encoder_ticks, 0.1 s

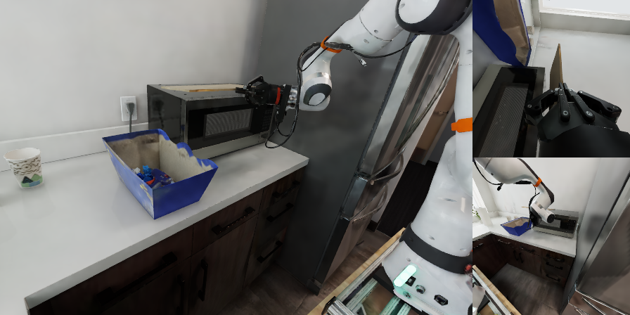R joints 22 18 -34 -120 112 98 -48, 680 116 354, 53 85 -1, -2 2 100, 6. Camera -27 661 496, 70 -57 -43, -58 -80 13
2296,2247,1662,684,3322,3159,1499,6

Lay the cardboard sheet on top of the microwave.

2222,2424,1677,882,3364,3097,1581,0
